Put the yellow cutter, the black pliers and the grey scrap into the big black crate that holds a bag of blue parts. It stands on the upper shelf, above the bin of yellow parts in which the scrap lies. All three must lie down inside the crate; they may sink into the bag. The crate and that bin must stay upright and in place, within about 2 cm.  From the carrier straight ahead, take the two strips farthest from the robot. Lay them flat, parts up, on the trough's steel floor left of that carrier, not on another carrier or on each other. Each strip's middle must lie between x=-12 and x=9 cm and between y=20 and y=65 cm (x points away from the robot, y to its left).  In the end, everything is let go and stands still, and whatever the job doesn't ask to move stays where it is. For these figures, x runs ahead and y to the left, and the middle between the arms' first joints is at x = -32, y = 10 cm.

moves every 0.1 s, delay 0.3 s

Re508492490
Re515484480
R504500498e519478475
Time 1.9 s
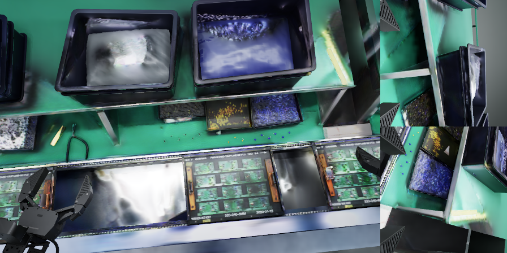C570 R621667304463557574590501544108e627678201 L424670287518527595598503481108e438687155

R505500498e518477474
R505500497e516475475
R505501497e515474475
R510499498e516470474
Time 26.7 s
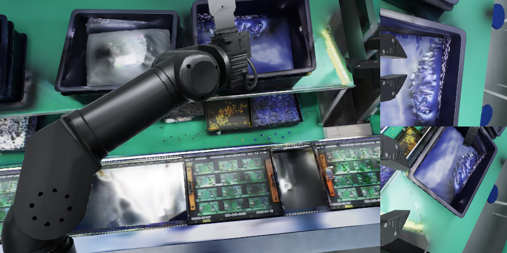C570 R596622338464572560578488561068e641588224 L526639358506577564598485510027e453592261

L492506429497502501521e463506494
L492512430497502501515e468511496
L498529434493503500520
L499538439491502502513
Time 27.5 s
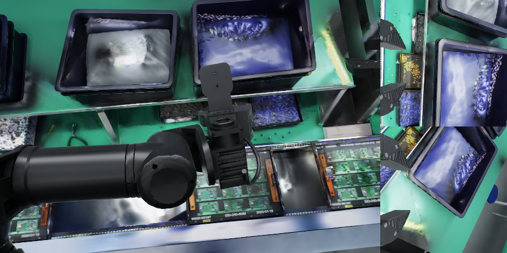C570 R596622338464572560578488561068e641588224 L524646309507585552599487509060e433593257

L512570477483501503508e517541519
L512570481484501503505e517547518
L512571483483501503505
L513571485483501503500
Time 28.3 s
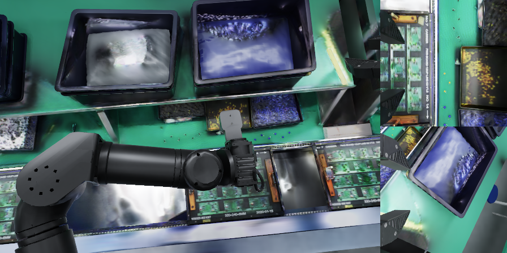C570 R596622338464572560578488561068e641588224 L535699292502599511600497509076e447620267

L504515499497500500500
L502505500
hold
hold
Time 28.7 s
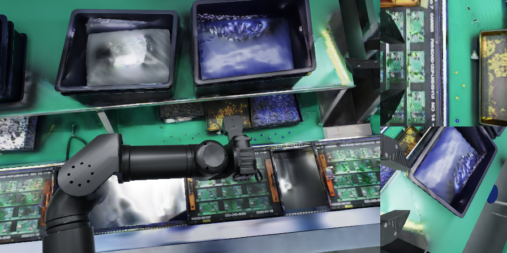C570 R596622338464572560578488561068e641588224 L537714290500600500600500508076e452632268

hold
L500510507
L499519514
L498523515
L498521512e504522497
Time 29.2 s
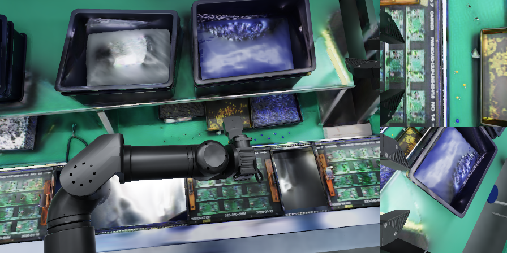C570 R596622338464572560578488561068e641588224 L538714292500600500600500508076e453634268

L499517506e502522496
L500513500
L500507500
L501505500
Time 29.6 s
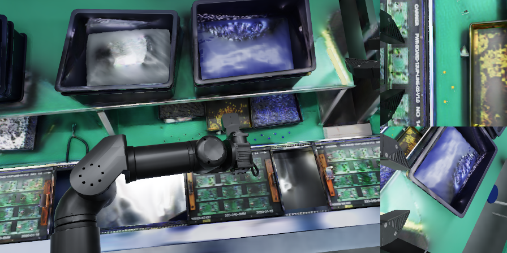C570 R596622338464572560578488561068e641588224 L537723296500600501600500508076e454638268

L500503500499500500479
L500502500499500500479
L500501500500500500483
L500501499500500500490
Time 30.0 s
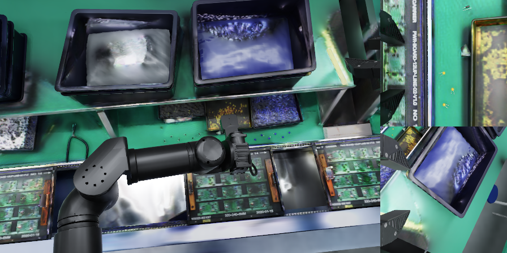C570 R596622338464572560578488561068e641588224 L537725296500600500600500508072e455641267

L498502499500500500492
L498503499500500500495
L498503499
L499503499
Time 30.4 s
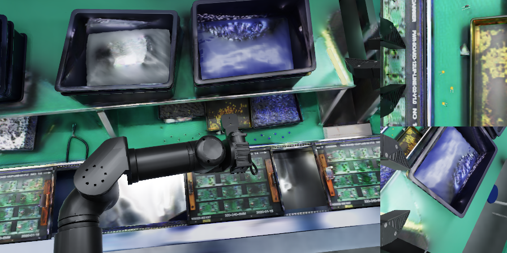C570 R596622338464572560578488561068e641588224 L537724297500600500600499509059e455641267

L499503499
L499503499
L499503499
L499503499
L499503499
L499503499
L499503499
L499503499
L499503499
L499503499499500501519
L499503499499500501519
L498503499500501500515
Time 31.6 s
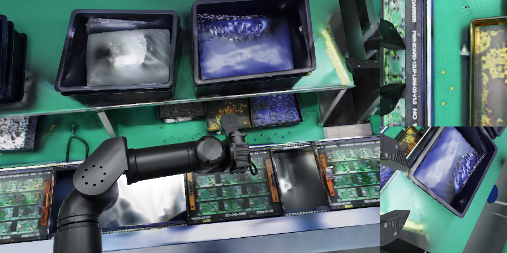C570 R596622338464572560578488561068e641588224 L537724297501600500600499509058e455641267

L498501499500501500506
hold
hold
hold
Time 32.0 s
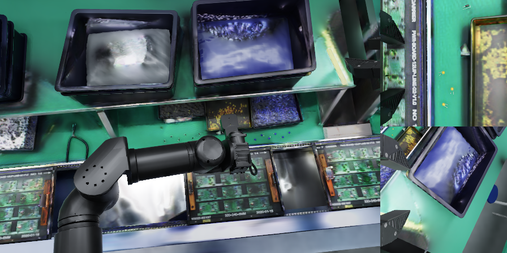C570 R596622338464572560578488561068e641588224 L537725297500600500600500508076e455641267

hold
L501497500
L501493501
L502489501
L502487502
L502485495
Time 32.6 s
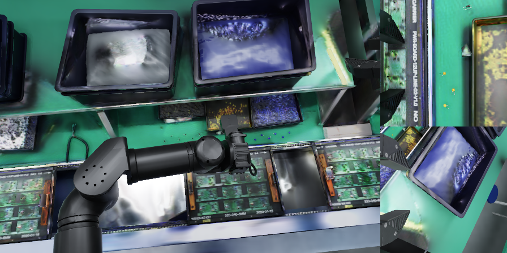C570 R596622338464572560578488561068e641588224 L537724296500600499600500508076e454641267

L501481490e493499500
L501479485e492498500
L502479482
L501487489
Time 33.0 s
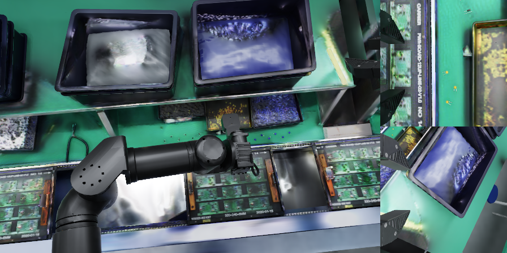C570 R596622338464572560578488561068e641588224 L537719294499600500600501508076e454639268

L501493498
L499498502
L500498501
L500498501
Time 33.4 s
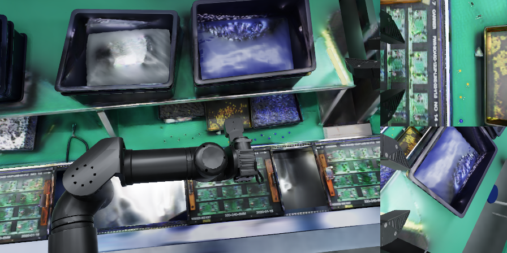C570 R596622338464572560578488561068e641588224 L537714289500600499600500508076e452639267

L500498502
L500498502
hold
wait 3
L501508508
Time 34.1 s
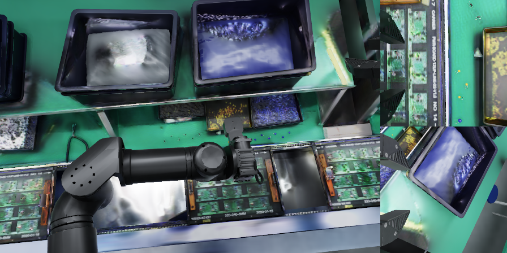C570 R596622338464572560578488561068e641588224 L537714290500600500600500508076e452639267

L502517516
L502523517
L502524513
L501519507
L500515501
L500510499
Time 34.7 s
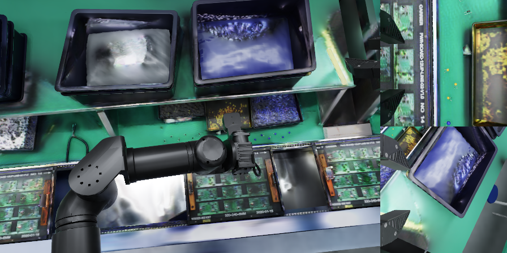C570 R596622338464572560578488561068e641588224 L538720297500600500600500508076e454640267

L501508498
L501505498500500500479
L501504497500500500479
L501503497500501500483
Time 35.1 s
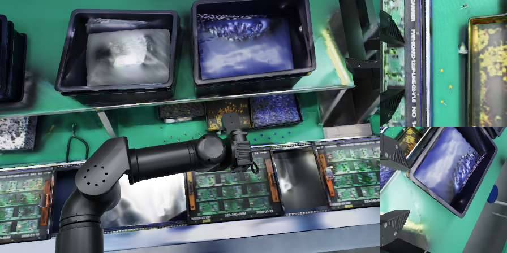C570 R596622338464572560578488561068e641588224 L538724298500600500600500508076e455642267

L501503497499501500493
L502503497499501500495
L502503497500500500495
L502503497
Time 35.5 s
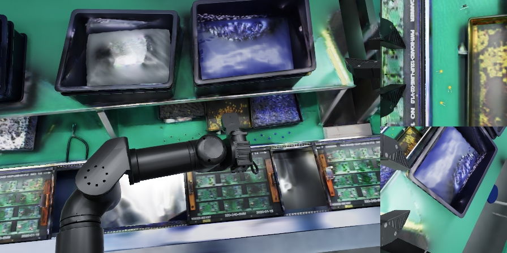C570 R596622338464572560578488561068e641588224 L537724298500600500600500508060e456642267

L502503497500501499506
L502503497
L502503497
L503503497
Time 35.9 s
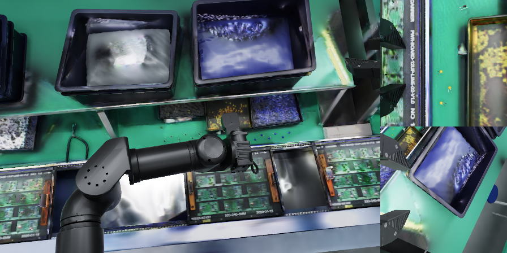C570 R596622338464572560578488561068e641588224 L537724298500600500600500508059e456642267

L503503497
L503503497
L503503497
L503503497
L503503497499500500518
L503503497499500500518
L502503497500501500515
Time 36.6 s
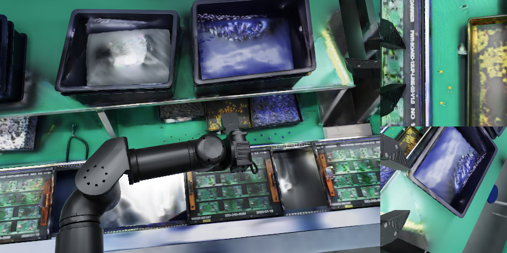C570 R596622338464572560578488561068e641588224 L537724298500600500600500508059e455642267

L500503498500500500506
L500502498
hold
hold
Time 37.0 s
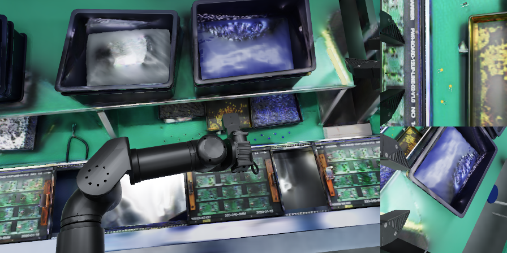C570 R596622338464572560578488561068e641588224 L538725297500600500600500508076e456642267

hold
L499496500
L499492501
L499489503
L500488504
L501484495
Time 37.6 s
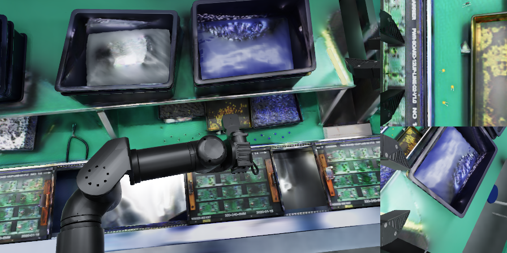C570 R596622338464572560578488561068e641588224 L538724296500600499600500508076e456642267

L502480487
L503478483
L503479483
L502486490
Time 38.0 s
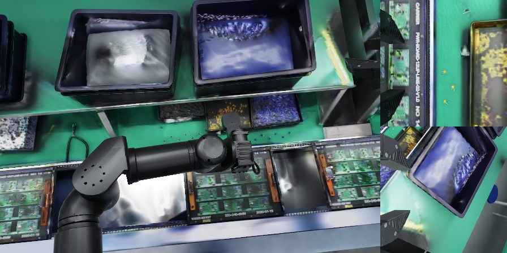C570 R596622338464572560578488561068e641588224 L538719294500600499600501509076e454640267

L502493497
L500497501
L500498502
L500498501
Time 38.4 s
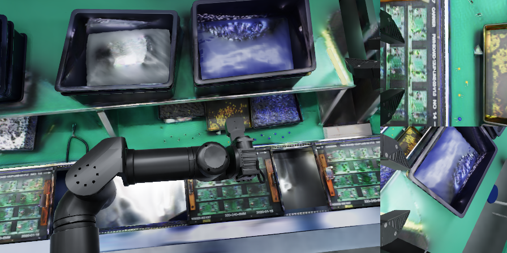C570 R596622338464572560578488561068e641588224 L539714290500600499600500508076e453639268

L500498501
L500498501
hold
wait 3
L500508508
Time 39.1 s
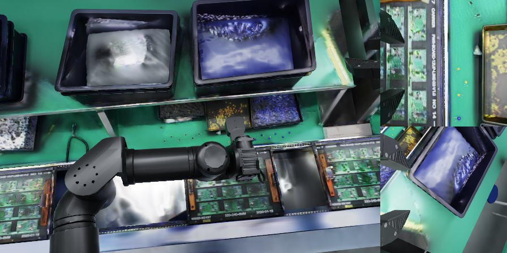C570 R596622338464572560578488561068e641588224 L539714290500600500600500508076e453639268

L499517516
L499523517
L498524512
L500519506
L500515502
L501510499
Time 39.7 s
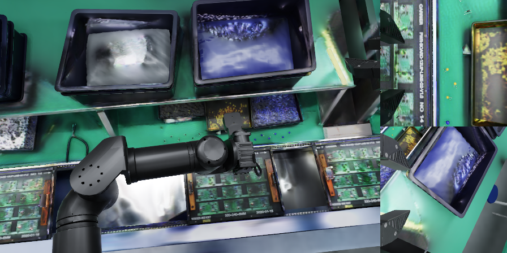C570 R596622338464572560578488561068e641588224 L538720297500600500600500508076e455640267

L500508498
L500506498500501500478
L501504498500501500478
L501503498499501500483
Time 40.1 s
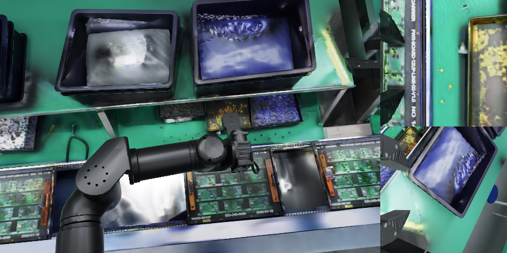C570 R596622338464572560578488561068e641588224 L538724297500600500600500509076e456642267

L501502498499501499494
L502503498500500499495
L502503498
L502503497
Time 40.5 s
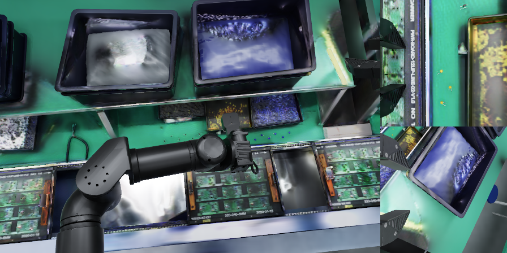C570 R596622338464572560578488561068e641588224 L537724298500600500600500508059e456642267

L503503497499501500507
L503503497
L503503497
L503503497
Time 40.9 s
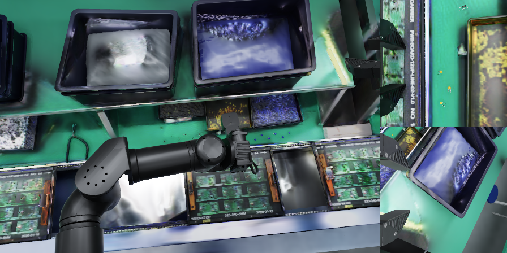C570 R596622338464572560578488561068e641588224 L537724298500600500600500508058e455642267

L503503497
L503503497
L503503496
L503503496
L503503497500500499519
L503503497500500499519
L502503496499501500515
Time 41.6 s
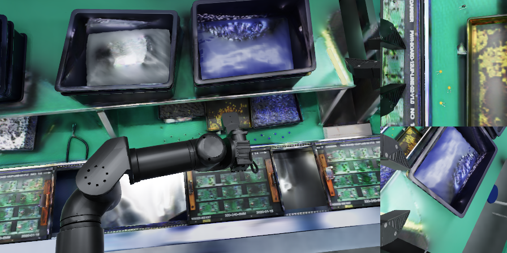C570 R596622338464572560578488561068e641588224 L537724298499600500600501508058e456642267

L500503498499501500506
L500502499
hold
hold
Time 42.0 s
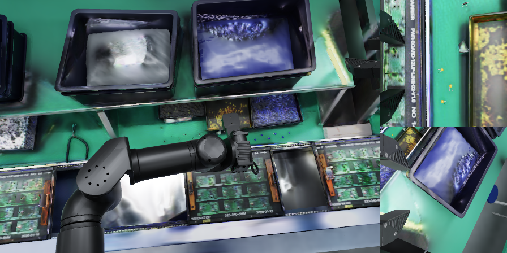C570 R596622338464572560578488561068e641588224 L538725297500600500600500507076e456642267

hold
L499496501
L499493501
L499489502
L500487502
L501484495
L502481488
